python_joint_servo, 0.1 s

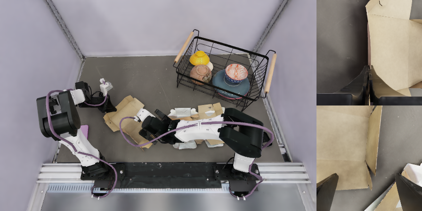R joints 69 106 59 -5 24 3, 209 57 43, 57 37 -74, 75 -61 27, 91. L joints 17 105 56 -29 51 45, 327 290 34, 33 -70 -63, -63 -67 41, 2. Camera -109 19 850, 48 3 -87, 0 -100 -4
right.servo_j([1.199, 1.849, 1.026, -0.094, 0.420, 0.057])
right.gripper.move(0.091)
left.servo_j([0.303, 1.839, 0.972, -0.513, 0.884, 0.786])
left.gripper.move(0.002)

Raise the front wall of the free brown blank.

right.servo_j([1.200, 1.885, 1.024, -0.082, 0.417, 0.074])
right.gripper.move(0.092)
left.gripper.move(0.000)
